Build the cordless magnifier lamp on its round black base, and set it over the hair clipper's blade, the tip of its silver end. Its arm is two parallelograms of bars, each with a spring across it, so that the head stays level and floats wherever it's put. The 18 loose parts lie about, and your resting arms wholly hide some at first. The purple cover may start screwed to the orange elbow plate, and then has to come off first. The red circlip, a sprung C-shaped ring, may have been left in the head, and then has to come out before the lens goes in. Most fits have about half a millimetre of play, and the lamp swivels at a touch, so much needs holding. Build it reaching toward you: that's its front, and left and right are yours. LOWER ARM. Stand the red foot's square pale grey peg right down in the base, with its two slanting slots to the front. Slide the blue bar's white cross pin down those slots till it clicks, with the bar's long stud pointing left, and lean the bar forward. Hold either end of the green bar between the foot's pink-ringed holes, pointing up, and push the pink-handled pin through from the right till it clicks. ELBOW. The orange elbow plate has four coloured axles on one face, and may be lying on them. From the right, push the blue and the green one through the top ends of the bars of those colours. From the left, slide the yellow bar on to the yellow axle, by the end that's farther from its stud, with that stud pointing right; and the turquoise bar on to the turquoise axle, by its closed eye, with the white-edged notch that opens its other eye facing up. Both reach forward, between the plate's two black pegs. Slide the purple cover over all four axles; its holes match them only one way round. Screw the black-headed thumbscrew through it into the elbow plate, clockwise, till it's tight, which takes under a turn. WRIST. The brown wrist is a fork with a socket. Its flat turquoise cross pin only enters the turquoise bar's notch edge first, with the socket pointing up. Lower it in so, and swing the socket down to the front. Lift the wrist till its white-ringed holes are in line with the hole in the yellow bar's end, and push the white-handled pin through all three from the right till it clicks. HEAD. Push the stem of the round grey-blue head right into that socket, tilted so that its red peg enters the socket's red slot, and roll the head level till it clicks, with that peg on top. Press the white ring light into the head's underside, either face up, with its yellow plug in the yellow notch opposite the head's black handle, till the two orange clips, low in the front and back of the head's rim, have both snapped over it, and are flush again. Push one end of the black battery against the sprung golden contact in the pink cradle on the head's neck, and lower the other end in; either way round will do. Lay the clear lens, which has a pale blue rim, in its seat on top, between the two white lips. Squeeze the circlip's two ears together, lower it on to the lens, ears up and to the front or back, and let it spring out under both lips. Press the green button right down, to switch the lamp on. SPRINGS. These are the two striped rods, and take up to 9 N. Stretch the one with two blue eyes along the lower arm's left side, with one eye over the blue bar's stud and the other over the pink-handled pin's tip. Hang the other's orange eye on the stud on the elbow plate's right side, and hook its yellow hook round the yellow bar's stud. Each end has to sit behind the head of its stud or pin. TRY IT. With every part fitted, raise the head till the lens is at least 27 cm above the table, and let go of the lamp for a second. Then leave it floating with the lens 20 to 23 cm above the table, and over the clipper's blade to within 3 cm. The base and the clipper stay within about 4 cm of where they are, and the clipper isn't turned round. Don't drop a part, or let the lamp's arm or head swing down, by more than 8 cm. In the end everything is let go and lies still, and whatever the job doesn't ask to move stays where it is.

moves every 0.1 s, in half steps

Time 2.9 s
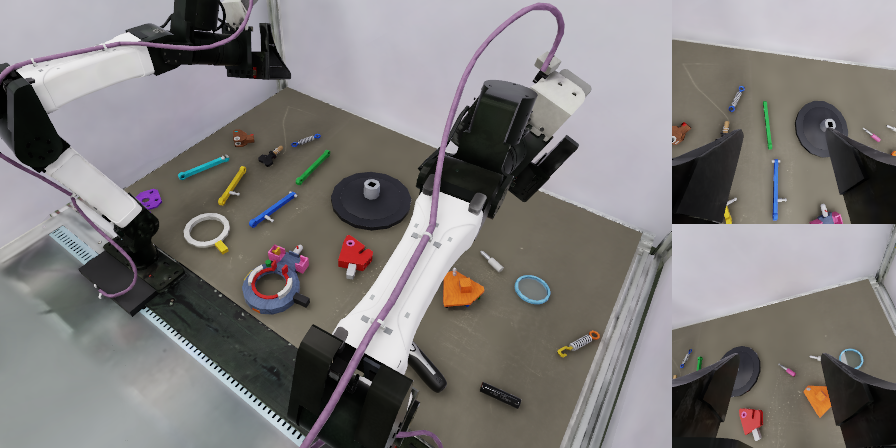C547 R566606389557527577571532437087 L464614470566535567575475439087

R512524500491496502500 L503518476493500507500
R524548501483492503500 L504538452485498515500
R533568500476488505500 L505550436478498520500
R536582501471484504500 L504556421475498522500
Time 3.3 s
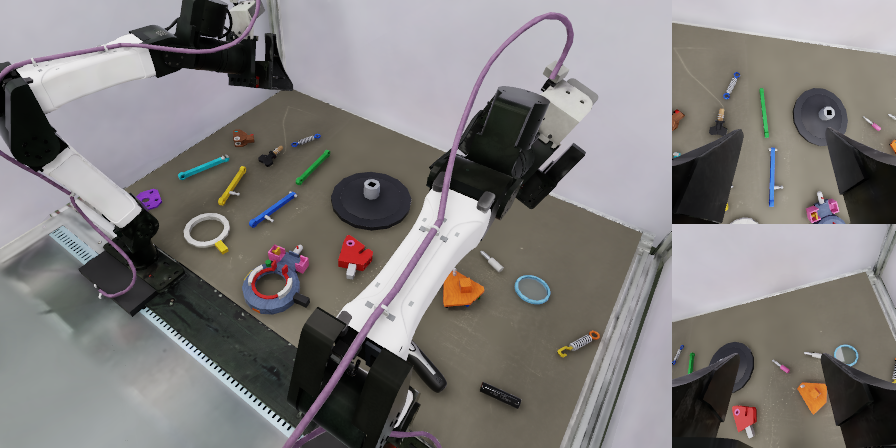C547 R570613388556534576570530435087 L466618464564543563576476440087

R530584502469480504500 L497558424473494523500
R526576503471478502500 L492554429475492523500
R526576501471478504500 L492554427475490523460
R528578502469478504500 L492554427474490525460
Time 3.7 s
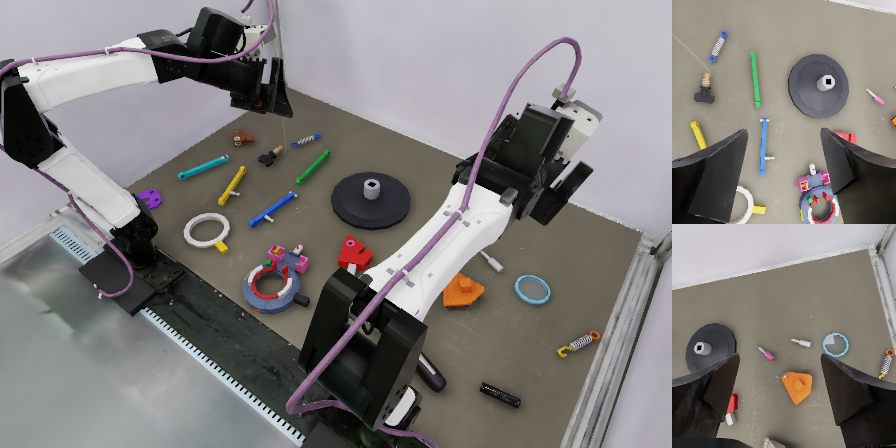C547 R575625388549547573573523436087 L467627453558558557578477442063

R529576500471478504500 L494552431475490523468
R529572500471476502500 L494552431474490525495
R531564500473476501500 L494548431475490523500
R531556500476478499500 L495544432477490524500
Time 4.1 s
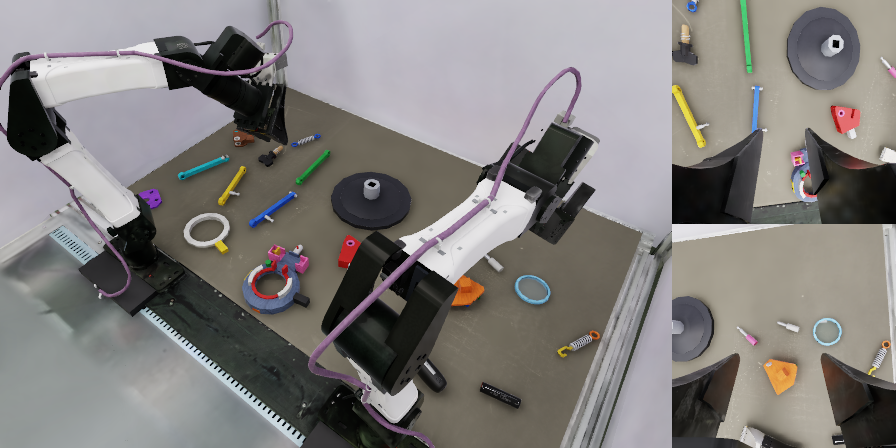C547 R580640387540562568577517439087 L468636442549572548582481446045

R534552503476478499500 L496544428477490524500
R538546504476478499500 L494544427477490524500
R540540504478478498500 L494544429477490522500
R540544502478478498500 L492544429477490524500
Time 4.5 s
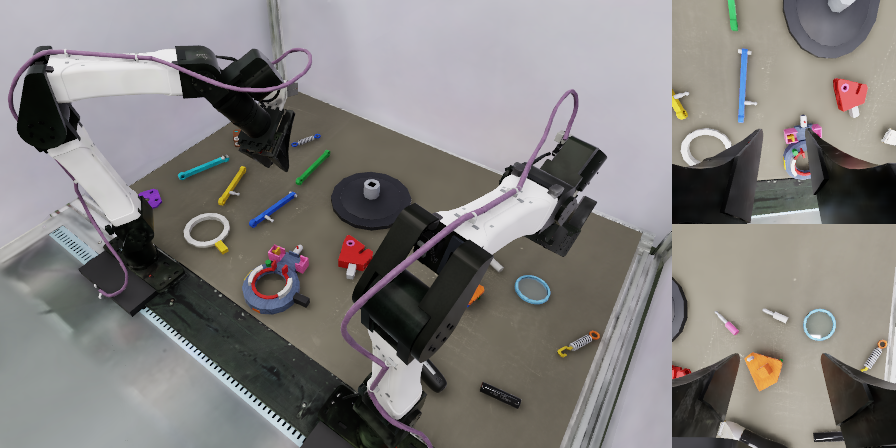C547 R585652386532572561581512443087 L469644431539583539584484449045

R539550500476478499500 L494546427477490524500
R538548502478478500500 L496544428477492524500
R542548502477478502500 L497546424477492524500
R541552500475478501500 L496544420474492525500
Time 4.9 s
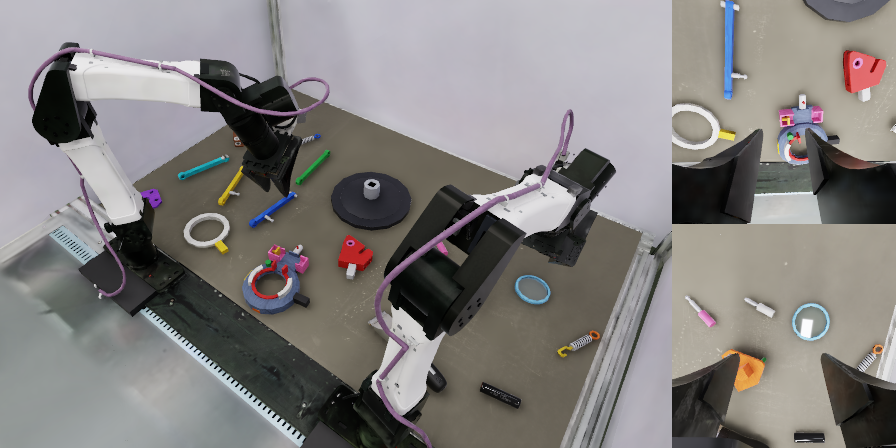C547 R590663386525581553585507448087 L470653422527591530587490452045

R541550500475480501500 L498542418473492523500
R539554500475480501500 L497542416472494525500
R542554496473480501500 L495544415472494525500
R542550492475482501500 L494540419473494523500
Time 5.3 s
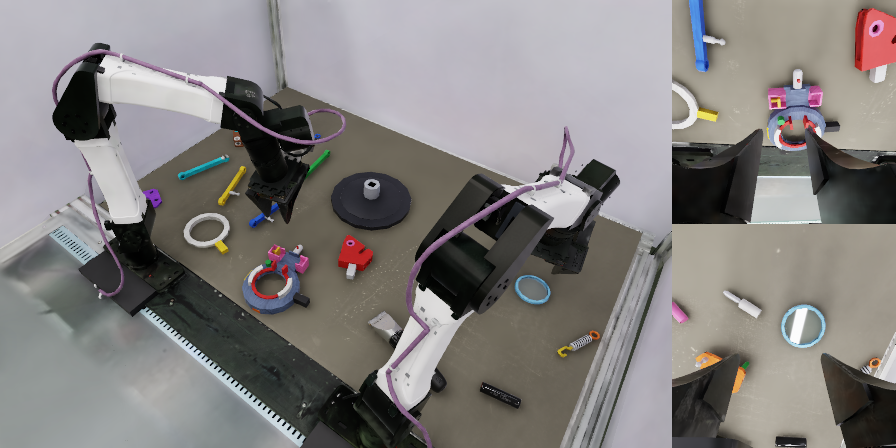C547 R595674386518588544589504455087 L471661411516597519589495454045

R534532493482486500500 L494526438478494518500
R528524491484488499500 L492518447481494514500
R524516493486490499500 L493512452483496515500
R527514495486490497500 L493512452485498515500
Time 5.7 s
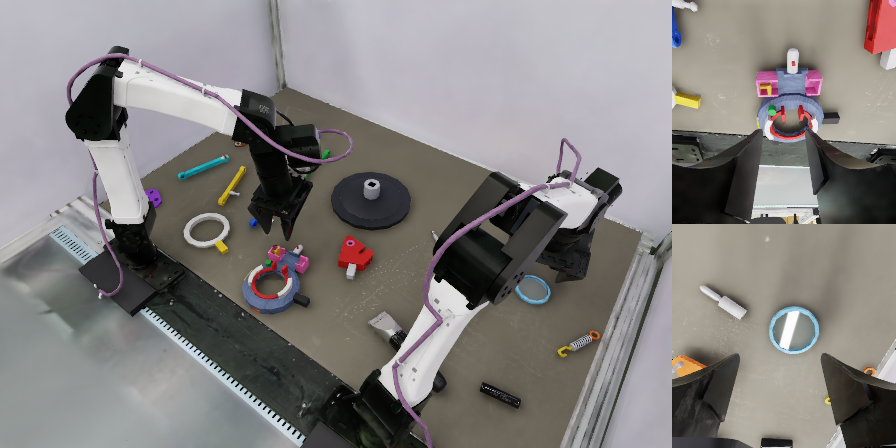C547 R599680386514591538592502460087 L472666405509599511590497456045

R526516495488492500500 L493512454487498516500
R520514492488492500500 L490510461489498514500
R518508493490494500500 L488506467489498512500
R518504493492494498500 L489502471490498510500
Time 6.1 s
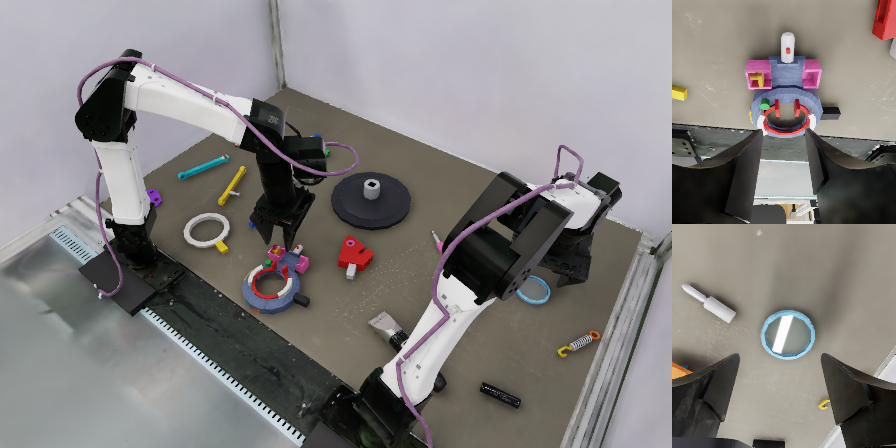C547 R600684385513593533593501462087 L472669401505600507590499456045

R517502495492496498500 L489504471492498511500
R517504495492496498500 L489504471492498511500
R517502495492496500500 L489504471492500511500
R513498497494496499500 L490500478494500509500
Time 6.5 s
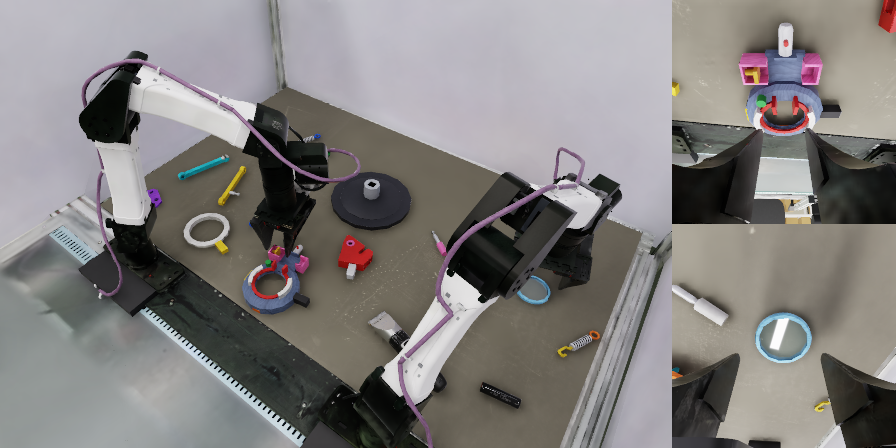C547 R602686385512594531593500463087 L472670399502600504590500457045

R509494496 L491496484496500507500
R507490495 L491494486496500507500
R507490495 L490494488497500505500
R507490497 L492494488497500505500
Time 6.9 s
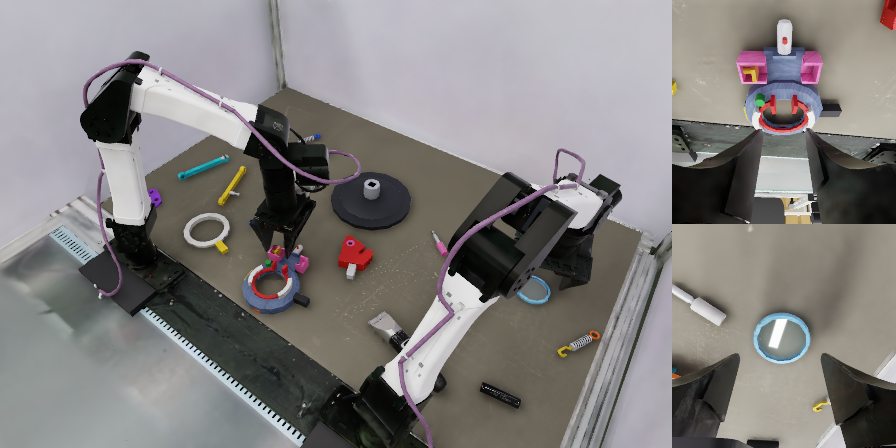C547 R602687385512595530593500464087 L472671398502600503590500457045

R507490497 L492494490499500506500
R506492499 L492494490499500506500
R504498499 L493496494
L493498496
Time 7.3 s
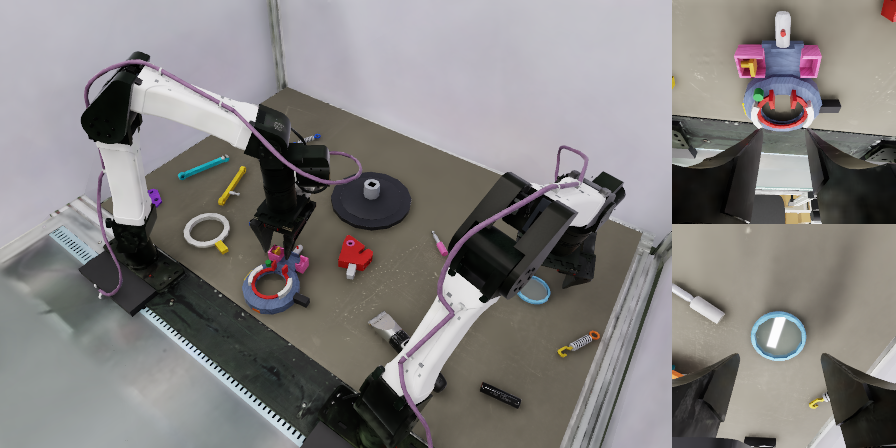C547 R603685385512595530594499465087 L472670397501600503590501457045

L494500501
hold
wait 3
R498514500502502500500 L505518503500502500500
R496526499504506501500 L509534508500504498500
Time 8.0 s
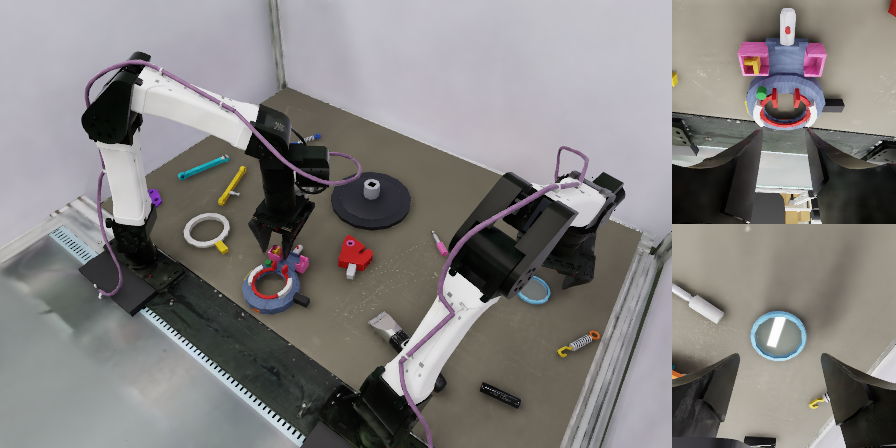C547 R603686385512595530594499465087 L471670397499600503590502457045

R496536499504506499500 L510546510502506498500
R492542498506508501500 L508548510502506498500
R490536498504508501500 L506542511502506498500
R493528505506506501500 L504536511500506498500
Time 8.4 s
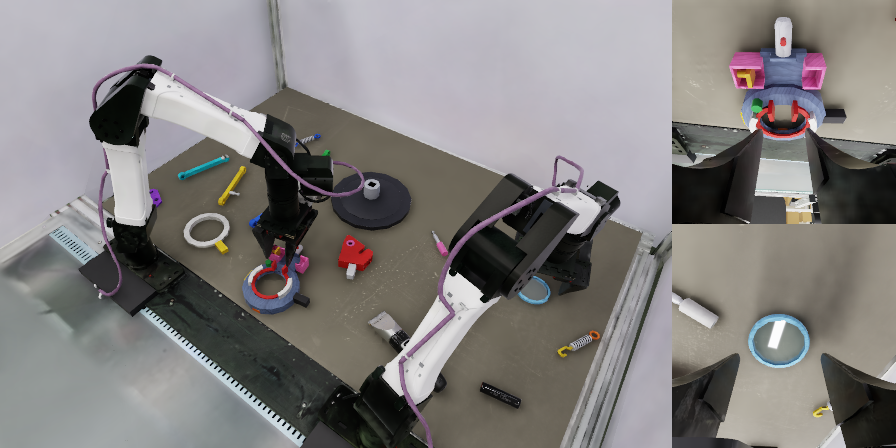C547 R602690384513595530593499463087 L472675397498600503590503456045

R494526507506504499500 L502532511
R492528509 L500532510
R489528506 L498528508
R489528506 L498528508
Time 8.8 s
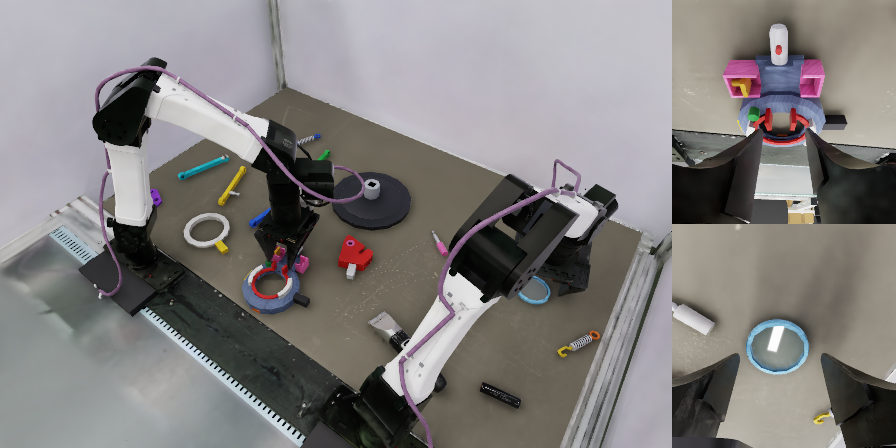C547 R603692385515594531593498463087 L473678397499600503589502455045

R489530506 L496528507
R489530506 L496528509
R485528503 L496524509
R485522503 L496518509
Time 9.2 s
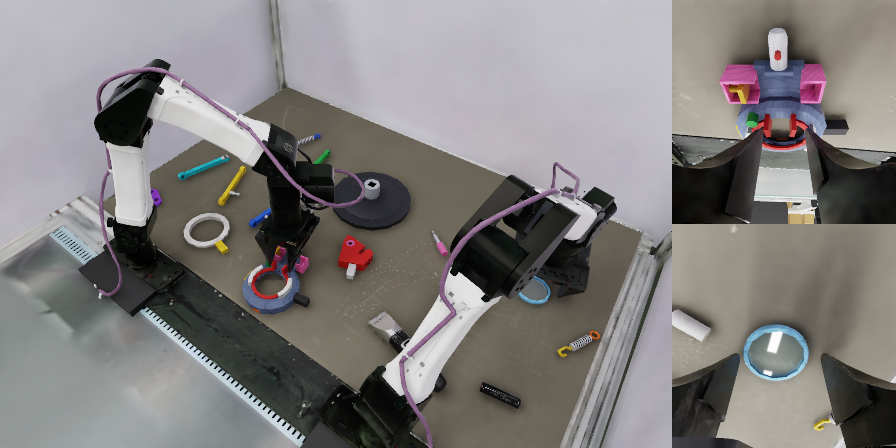C547 R604693385515594531593498462087 L473680397499600503589502455045

R485518503 L496514509
R485516503 L494514509
R485516503 L494512507
R485514501 L499506506
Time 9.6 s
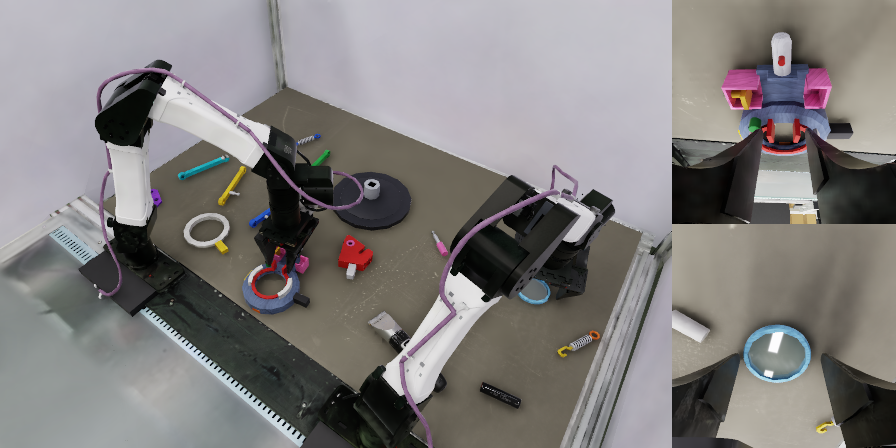C547 R603695385515594531592498462087 L472681397499600503589502454045

R491508502
R495504503
R496504501
R496504501
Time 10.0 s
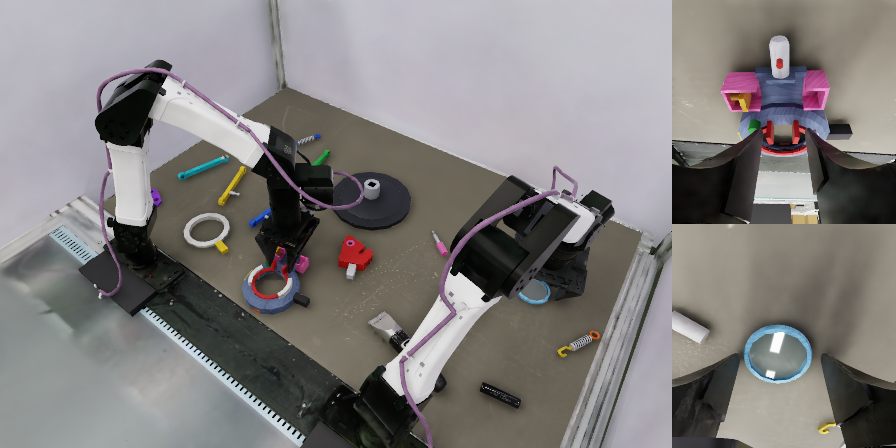C547 R603695385515594531592499460087 L472682398500600503589502453045

R494504501
R494504501
R494504501
R494504501
R494504501
R494504501
R494504501
R494504501 L495498497502502502500
R494504501 L491496492
R494504501 L491496494
R494504501 L493496496
R494504501 L495496497
R494504501 L495496497
R494504501 L495496497
R494504501 L495496497
R494504501 L495496497
R494504501 L495496497
R494504501 L496496497
R494504501
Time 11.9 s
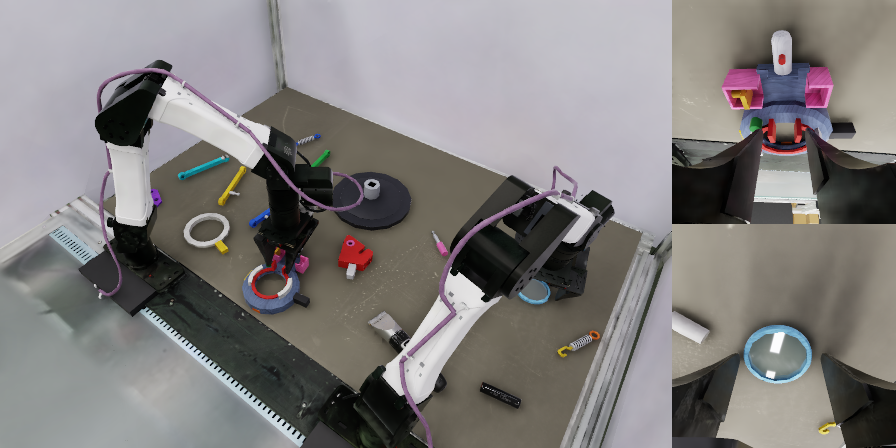C547 R603695385515594531592499460087 L472682397498600503588503453045

R494504501
R494504501 L502496502
R494504501 L502496502
R494504501 L502496502
R494504501 L502496502
R494504501
R494504501
R494504501
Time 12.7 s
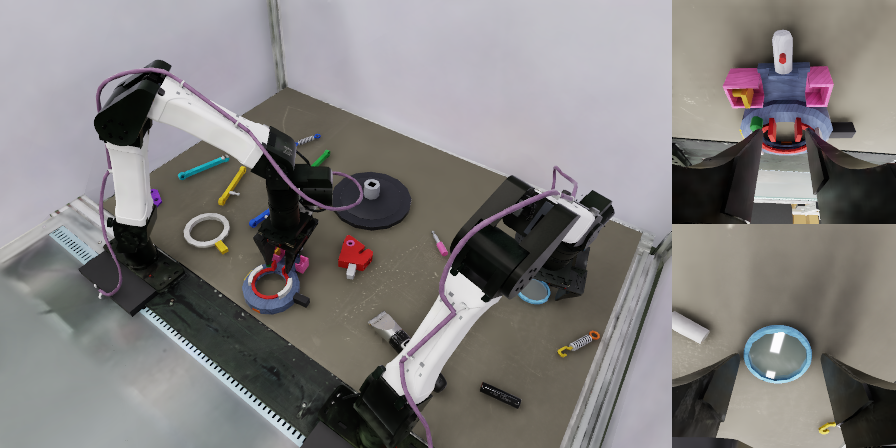C547 R603695385515594531592499460087 L472681397499600503588503453045

R494504501
R494504501
R494504501
R494504501 L500502500500500502460
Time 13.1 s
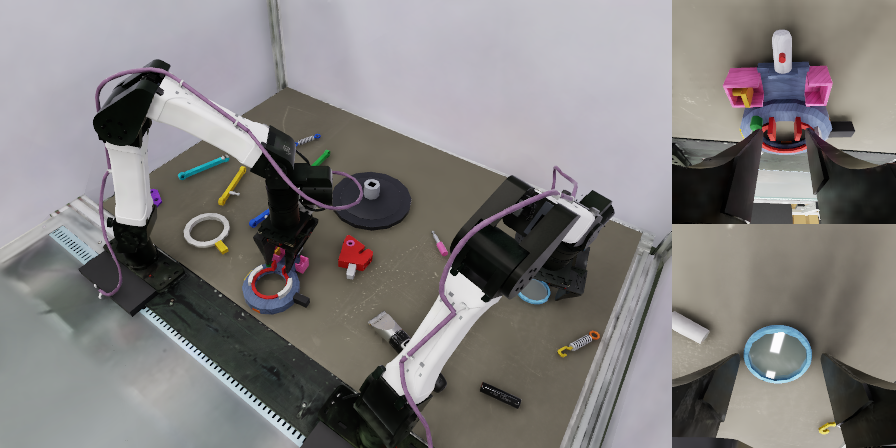C547 R603695385515594531592499460087 L472681397499600503588502453039

R494504501 L500502500500500500460
R494504501 L500502500500500500468
R494504501 L500502500500500500491
R494504501 L500502500500500500491
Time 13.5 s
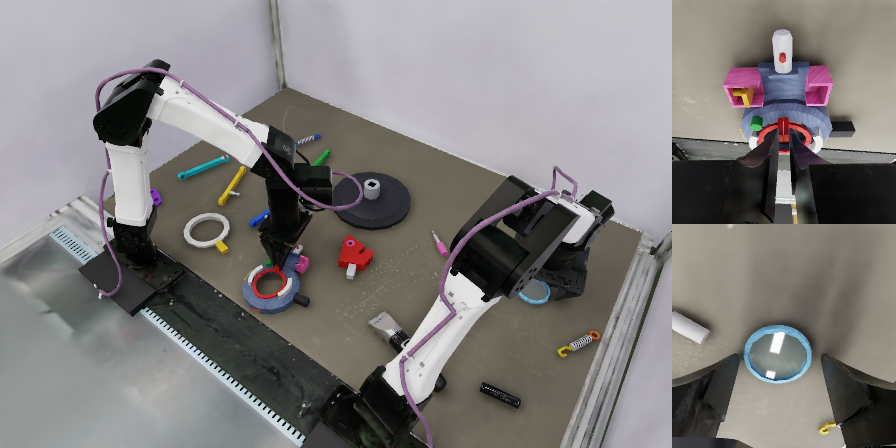C547 R603695385515594531592499460087 L471681397499600503588503453010

R494504501 L500502500500500500491
R494504501
R494504501
R494504501
R494504501
R494504501
R494504501
R494504501
R494504501
R494504501
R494504501
R494504501
R494504501
R494504501
R494504501 L502500502
R494504501 L505500505
R494504501 L505496503
R494504501 L507492504
R494504501 L507488504
R494504501 L507484504
R494504501 L507480504
R494504501 L507476504
R494504501 L512474502
R494504501 L512472502
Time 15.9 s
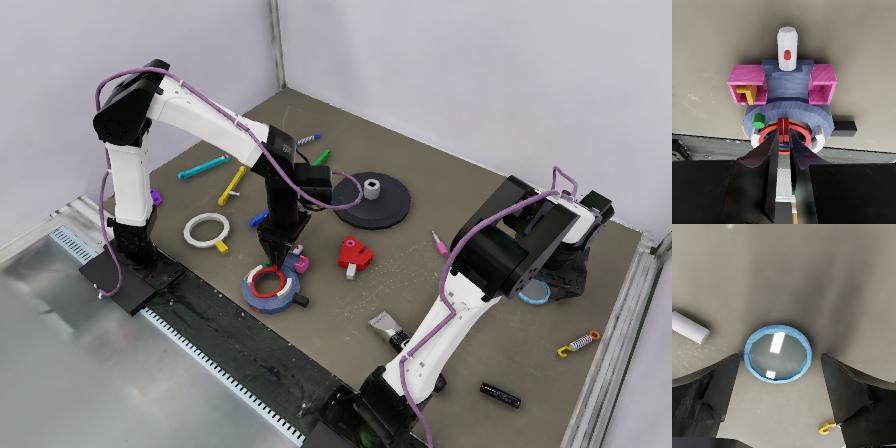C547 R603695385515594531592499460087 L471680397497600503588504453010

R494504501 L512474502
R494504501 L514476503
R494504501 L514478503
R494504501 L514478503
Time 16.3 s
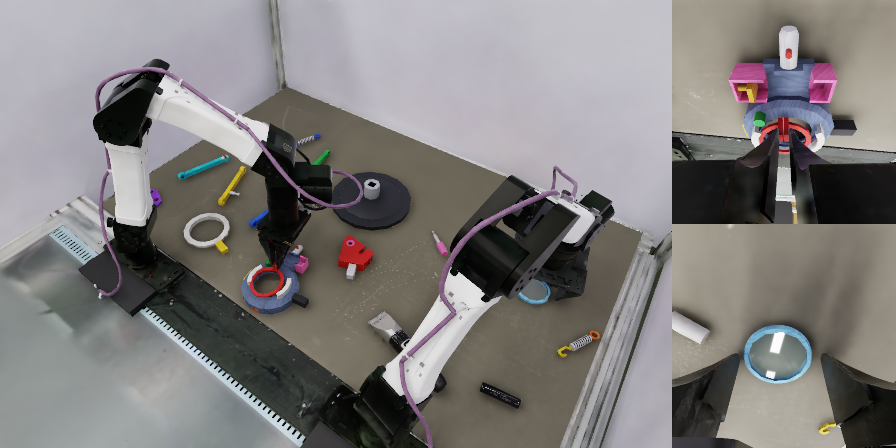C547 R603695385515594531592499460087 L471680397497600503588504453010

R494504501 L514478501
R494504501 L514478501
R494504501 L512482500
R494504501 L510488502
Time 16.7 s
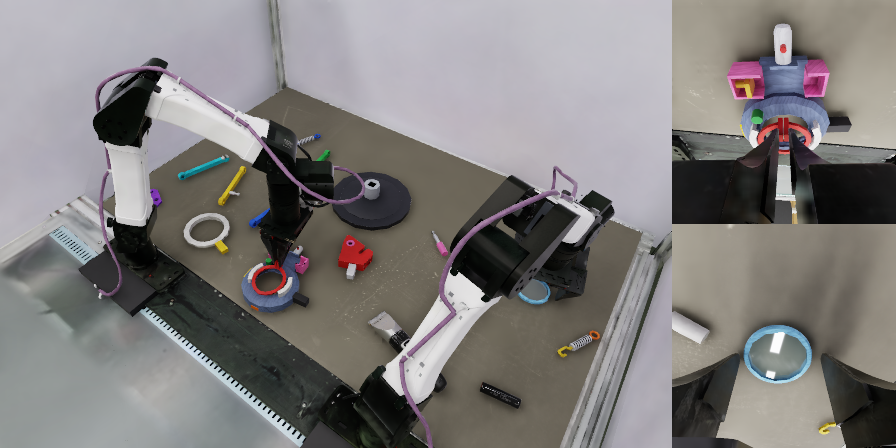C547 R603695385515594531592499460087 L472678397498600503588503453010

R494504501 L504494501
R494504501
R494504501
R494504501
R494504501
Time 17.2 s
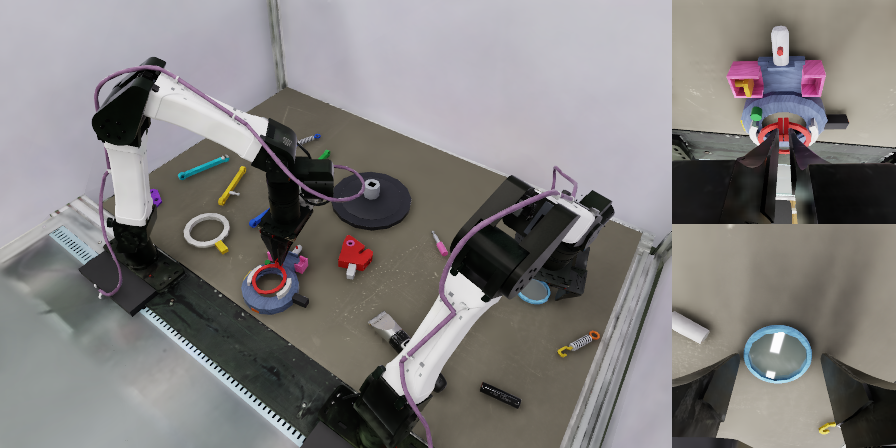C547 R603695385515594531592499460087 L472677397498600503588503453010

R494504501
R494504501
R494504501
R494504501
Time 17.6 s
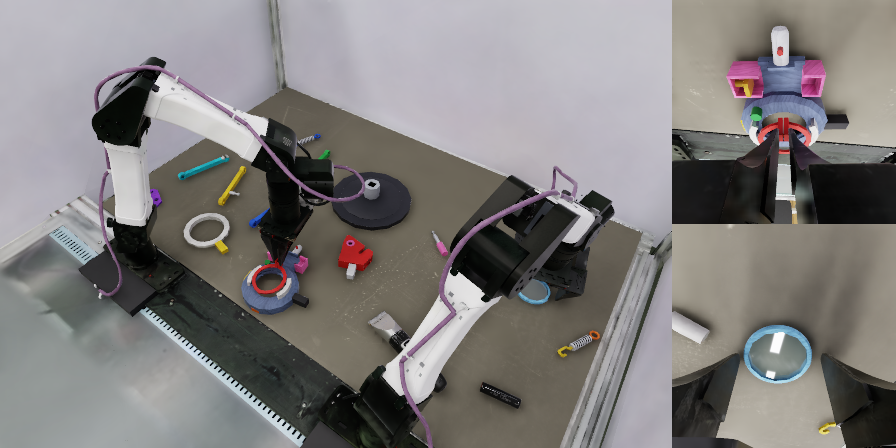C547 R603695385515594531592499460087 L472677397498600503588503453010

R494504501
R494504501
R494504501
R494504501
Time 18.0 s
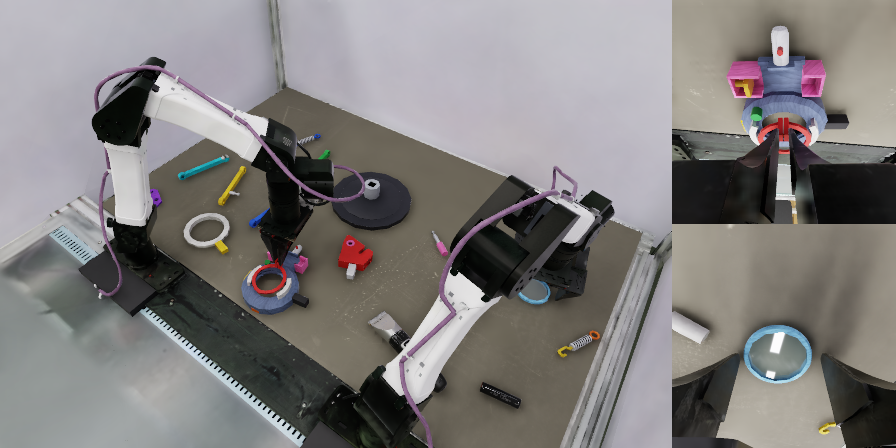C547 R603695385515594531592499460087 L472677397498600503588503453010

R494504501
R494504501
R494504501500498502460 L490474510500496500491
R494504501500498502460 L480446518500492502491
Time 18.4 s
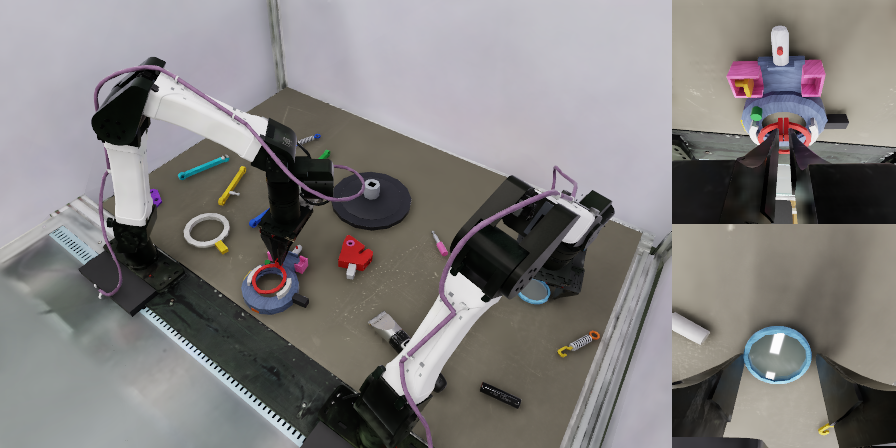C547 R603695385515593532592499460073 L472676398499600503588503453010

R489476502498498502460 L462442537500484500491
R483446503498498502460 L445448552500478502491
R478418506498498502460 L429468557497476504491
R456406516498494502460 L415492558498476510491
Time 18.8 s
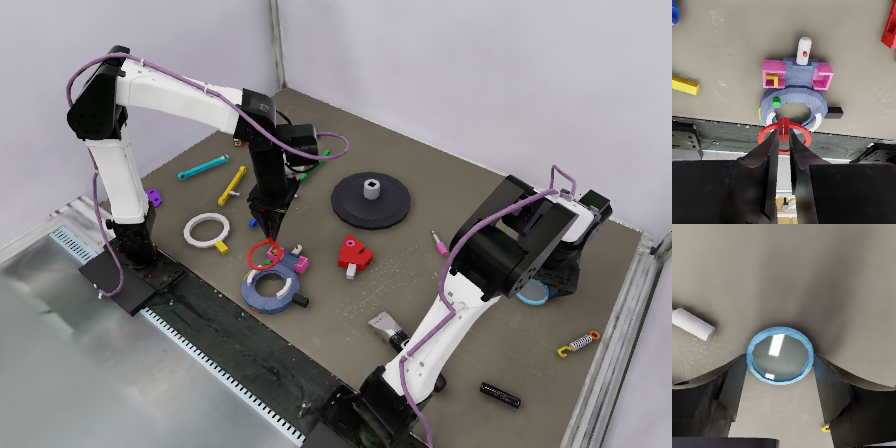C547 R600694385512595530592501461069 L467666406504600504593497464010

R441394529500492498490 L411506555497478514491
R437386540506492493490 L414508554496478511491
R432394541506492491490 L416510554496478509491
R429410537504492491490 L416510554496478507491
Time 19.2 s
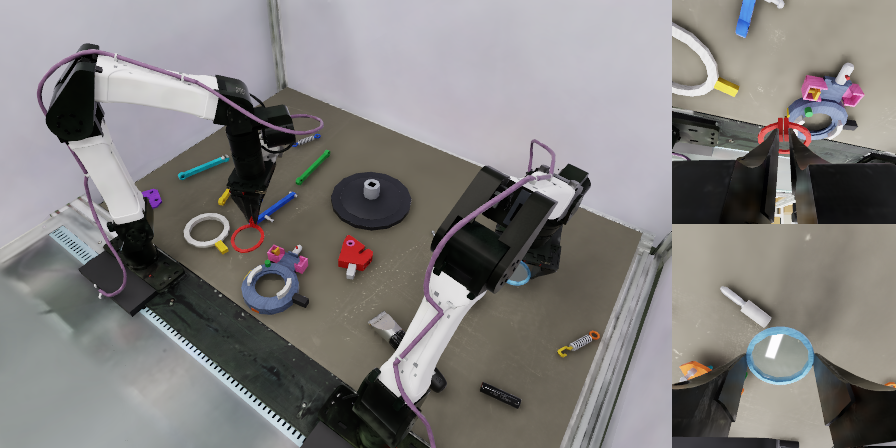C547 R590684391510594532594502467069 L455665417503600505598499478010

R427426528500494492490 L418512551496480507491
R422440523497494493490 L422514552496480507491
R420446523497494493490 L424518552494480507491
R420448523499494494490 L424520552494480507491
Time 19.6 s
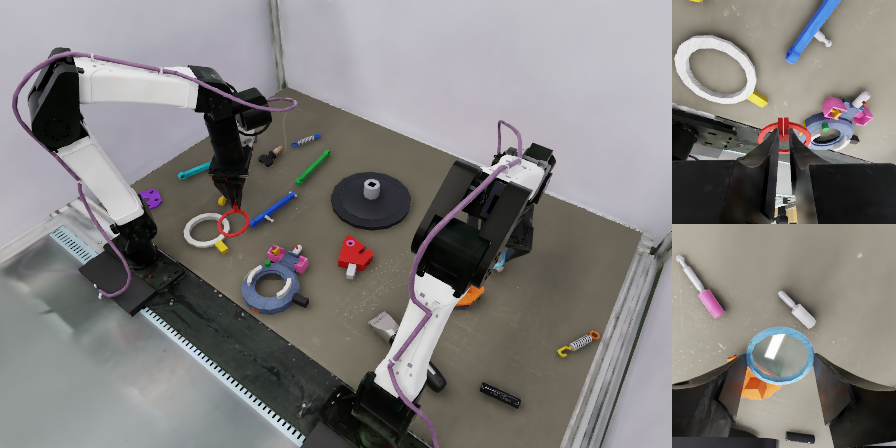C547 R576680398508594532596501474069 L445665428502600506600498493010

R422446523499494494490 L425522550494480507491
R423448525499496494490 L425524548493482507491
R423448525501496494490 L427524546493484505491
R423452525502496492490 L427528546493484505491
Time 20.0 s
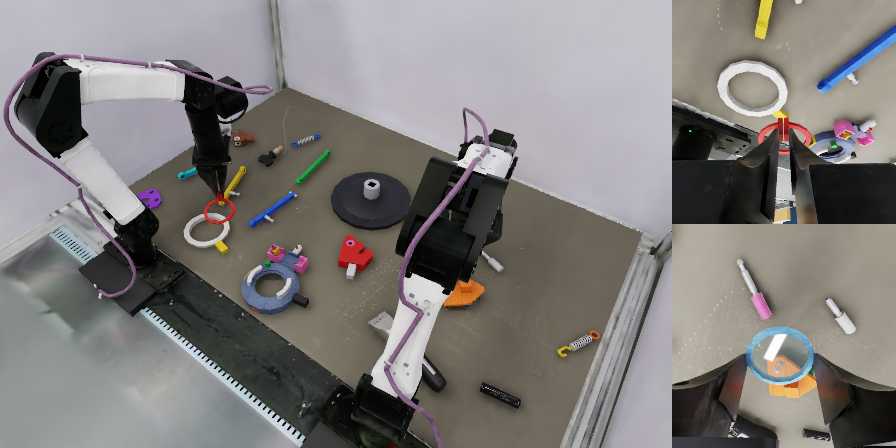C547 R563678403505595532598502480069 L433666438500600505600500507010

R423452527502496492490 L431530547493484503491
R423452527502496492490 L435530550494484501491
R452456515502498492490 L459526532496492499491
R454456517504498493490 L461530533494492501491
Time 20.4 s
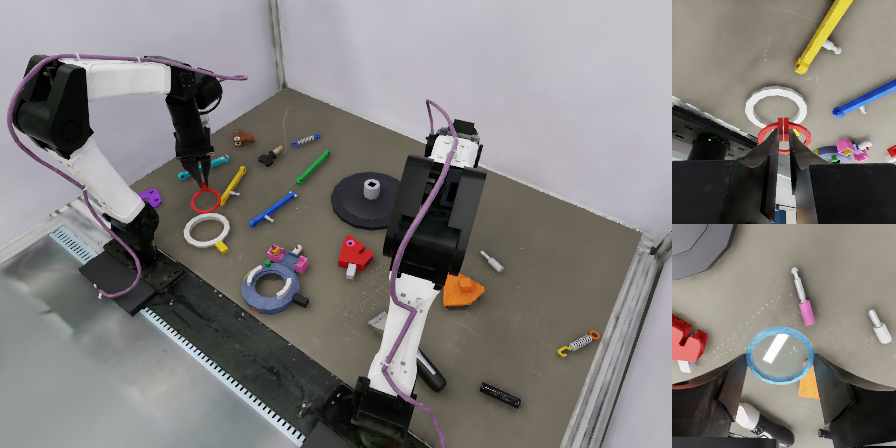C547 R548677408502595531599502486069 L422668447499600506598500519010

R452456523506498493490 L458536536494490501491
R438454532506496491490 L445542548492484500491
R451454529506496491490 L458538538494486501491
R449454532506496491490 L460540537494490501491
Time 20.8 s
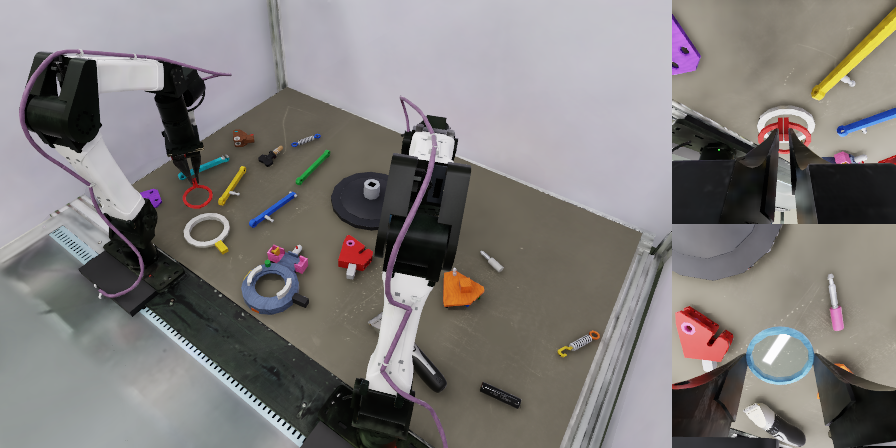C547 R539677410501595530600502491069 L415671453498600504596500529010

R452456537507498493490 L461540541496490499491
R442460543507498493490 L448546553496484499491
R458466536506498493490 L459540543496486499491
R450476537504496493490 L474548536498492498491
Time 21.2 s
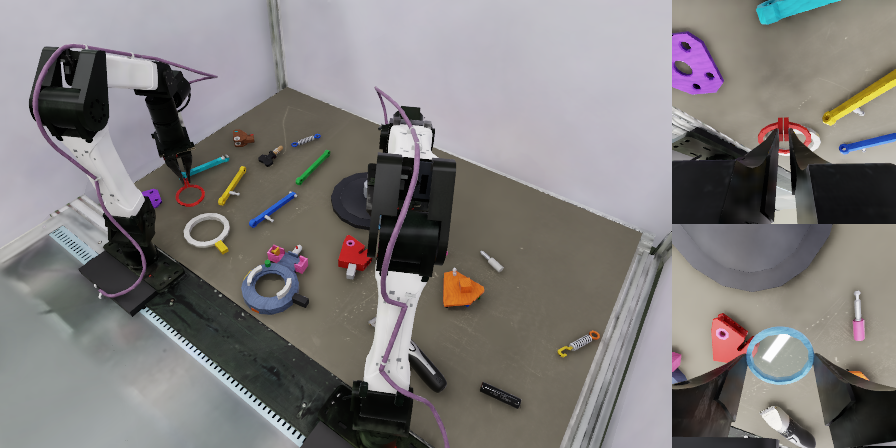C547 R529675415500595532600502494069 L407675459498600502593501538010

R450482535502498492490 L485558532500496498491
R438480543504496493490 L483572533500494498491
R454478536504498493490 L486564520496496497491
R450478537505496495490 L493548507
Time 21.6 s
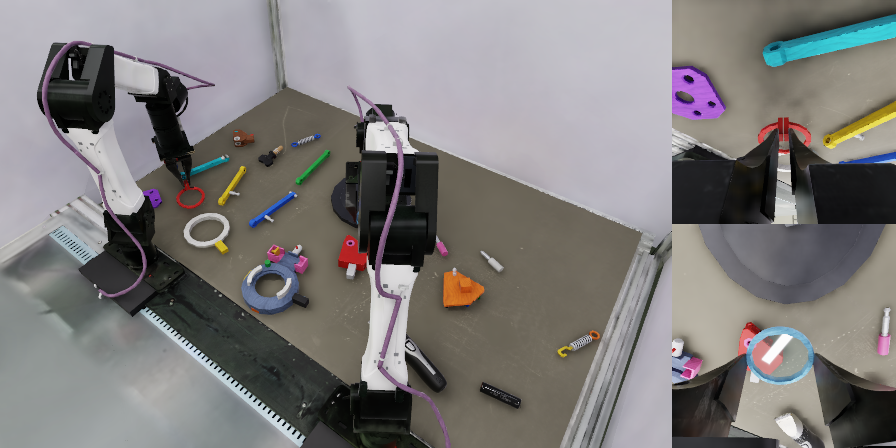C547 R518676419499595531600502499069 L404682463498600503592501540010

R452480537504498493490 L502528500
R440482545506496493490 L505522497
R427486548506494493490 L506522493
R421490545503492495490 L504520491
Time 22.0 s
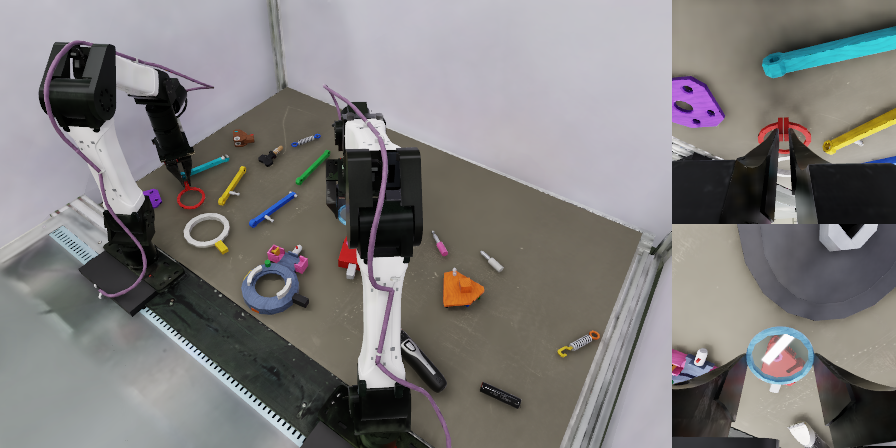C547 R508678424497595531600502504069 L404683464499600504592500540010

R425490546503494495490 L502514490
R429490549505494495490 L501506494
R430494545506494493490
R430494543506494493490
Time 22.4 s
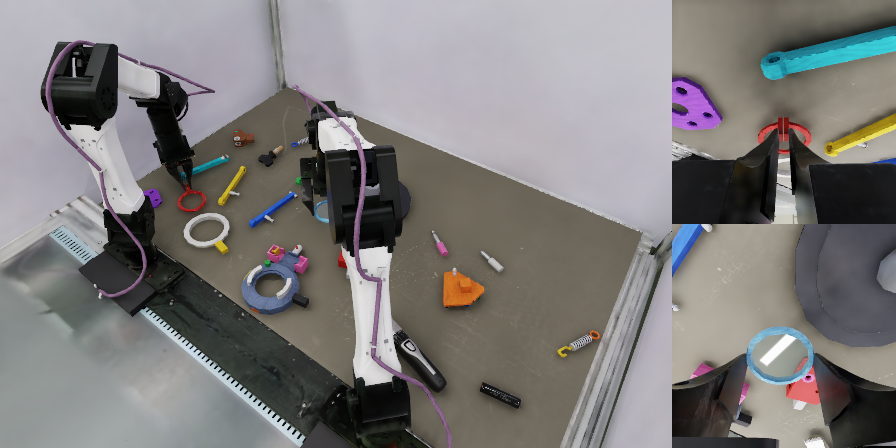C547 R494682430495595531599502510069 L404685463499600502592500539010

R430500543506494493490
R432502543505496495490
R441504539505496495490
R459496532503498495490
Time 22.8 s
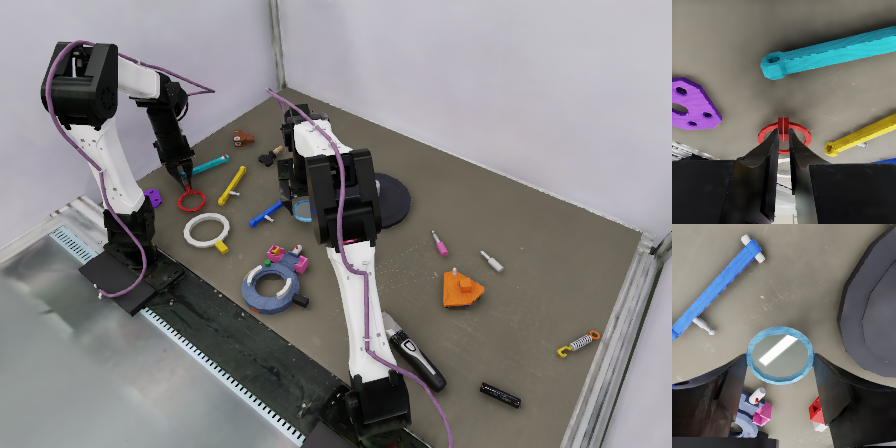C547 R482687436493595530599502515069 L404685463499600502592500539010

R475500523504500493490
R486500520506502493490
R492502517506502493490
R492500519507502493490
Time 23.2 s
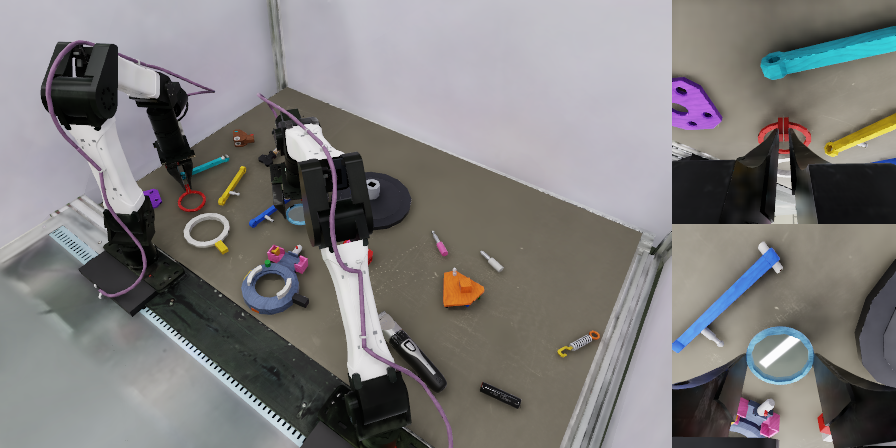C547 R479691436493596528599502516069 L404685463499600502592500539010

R492500521509500494490
R493496525511500496490
R492492527511500496490
R495494525509502496490
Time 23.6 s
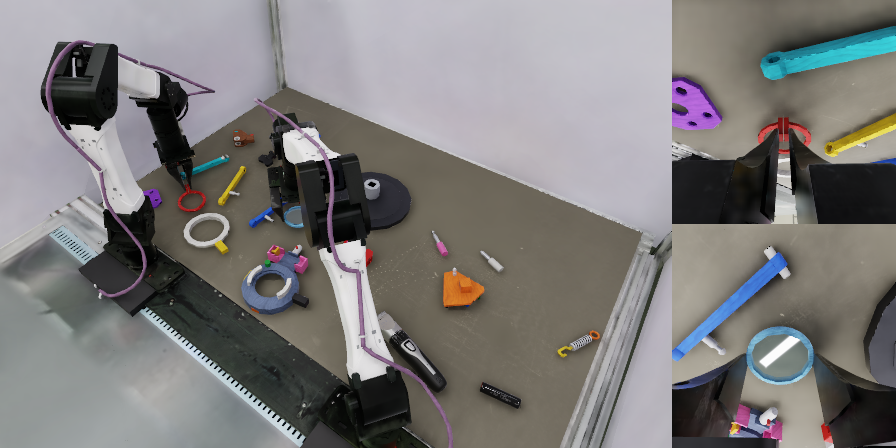C547 R477693437493596529599502517069 L404685463499600502592500539010

R494500521507502495490
R493494523509500496490
R493484525511500496490
R493484525511500496490
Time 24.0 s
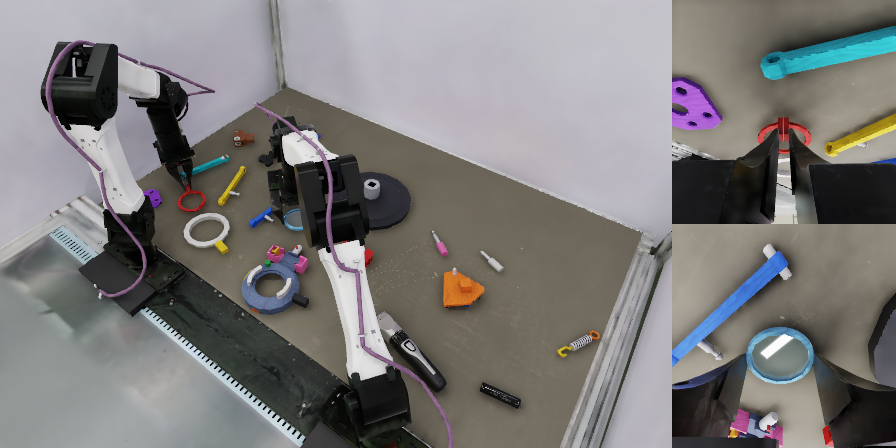C547 R477695436494596528599501517069 L404685463499600502592500539010

R493484523511500496490
R493484523511500498490
R495484524511500498490
R496484522509500498490
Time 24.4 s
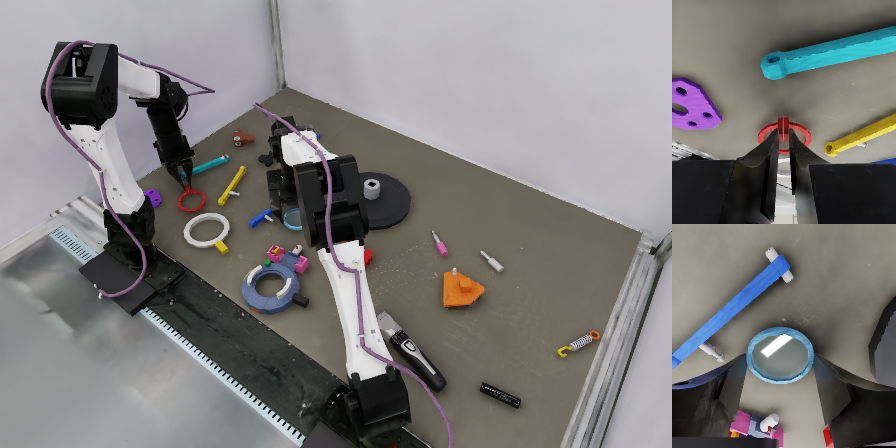C547 R477695437494596529599501517069 L404685463499600502592500539010

R498484520509502498490
R499484516507502497490
R502486509
R505488505
